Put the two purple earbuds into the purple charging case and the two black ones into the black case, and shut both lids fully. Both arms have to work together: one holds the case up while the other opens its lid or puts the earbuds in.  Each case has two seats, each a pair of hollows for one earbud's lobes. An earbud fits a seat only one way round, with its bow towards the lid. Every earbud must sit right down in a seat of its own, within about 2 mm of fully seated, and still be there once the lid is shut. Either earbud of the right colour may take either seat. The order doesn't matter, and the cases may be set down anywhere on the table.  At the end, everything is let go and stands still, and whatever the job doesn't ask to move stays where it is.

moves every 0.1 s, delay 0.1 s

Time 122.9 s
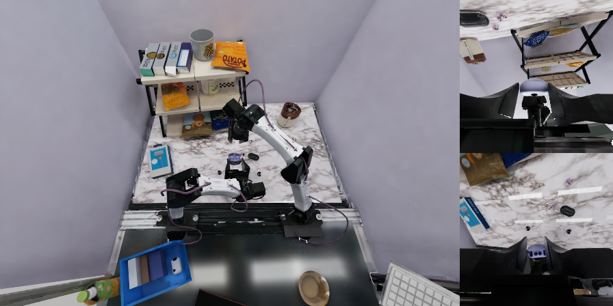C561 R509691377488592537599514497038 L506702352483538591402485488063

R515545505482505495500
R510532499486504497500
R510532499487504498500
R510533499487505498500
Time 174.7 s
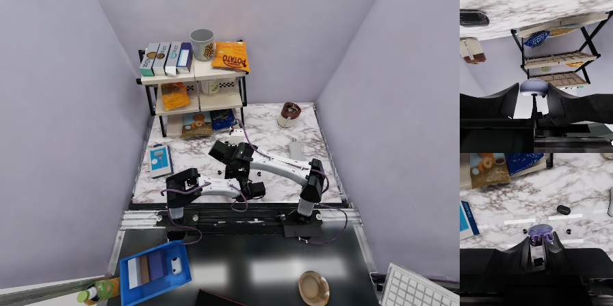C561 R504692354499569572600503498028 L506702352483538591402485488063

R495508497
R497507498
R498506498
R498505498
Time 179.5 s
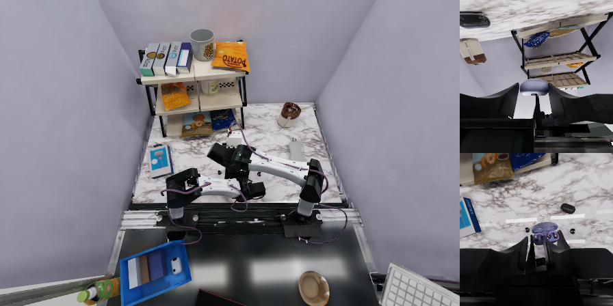C561 R502693353496569572600505500034 L506703352483539591402485488063

R505502504
R505502503
R505502503
R504502502
R504496506
R504489509
R505482509
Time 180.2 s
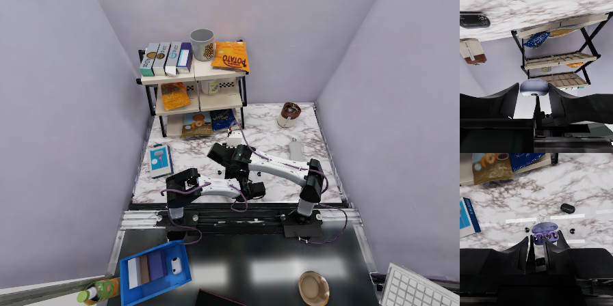C561 R502694353497570571600504500032 L506703352484539591402485489063

R504475507
R508472504496496502500
R511474501490492504500
R515478500485490505500
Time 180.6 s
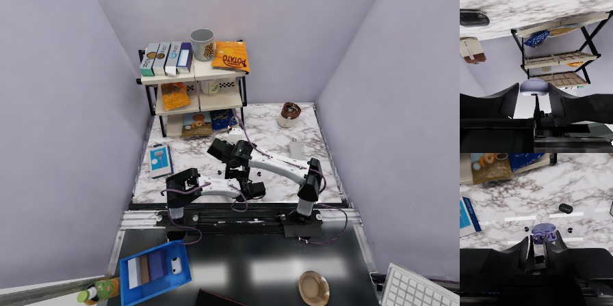C561 R503690354496574567600504501032 L506702352483538591402485488063

R516475498483488507500
R512471495486488509500
R509469493489488510500
R505472493494490508500
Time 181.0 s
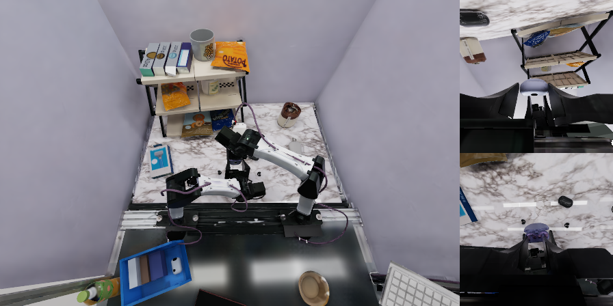C561 R508690354490586551600507507032 L506702352483538591402485488063

R502474495499493507500
R500477498502495506500
R500477501504497505500
R500477503505498505500
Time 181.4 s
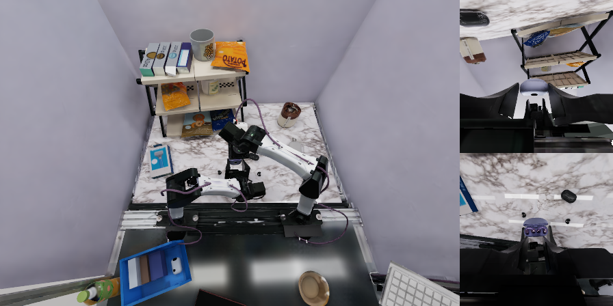C561 R508689352487589544599509511032 L506702352483538591402485488063

R501476504506499505500
R500478504506499505500
R501483504505500504500
R500491504503500503500
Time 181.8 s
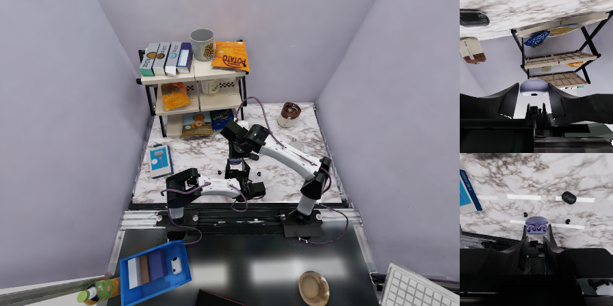C561 R508684352482586547598513513032 L506702352483538591402485488063

R499499504
R498504505
R498505504
R498505503
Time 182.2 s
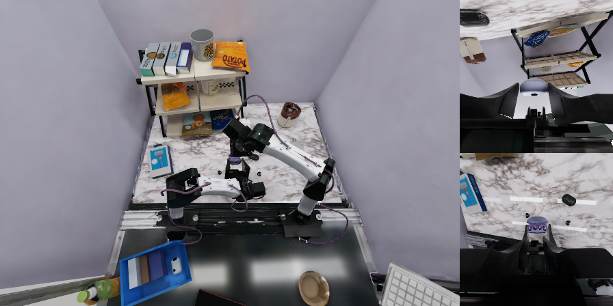C561 R508682353481585548598514514032 L506702352483538591402485488063

R499505502
R499506501
R500506501
R500506500
